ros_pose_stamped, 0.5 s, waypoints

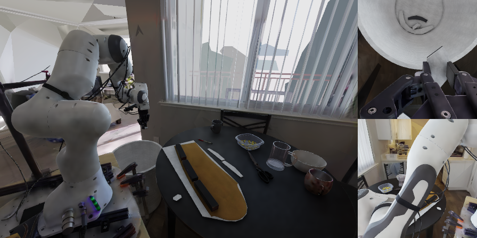R 409 496 123, -1 2 -100, 81 58 1, 28. Camera 57 -507 627, 52 76 -39, 83 -56 0
pose: {position: {x: 0.4092, y: 0.4964, z: 0.1227}, orientation: {x: -0.457, y: -0.890, z: -0.008, w: 0.009}}
gripper: {position: 0.0276}

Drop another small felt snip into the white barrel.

pose: {position: {x: 0.4199, y: 0.4933, z: 0.1086}, orientation: {x: -0.461, y: -0.887, z: 0.002, w: 0.001}}
gripper: {position: 0.0000}
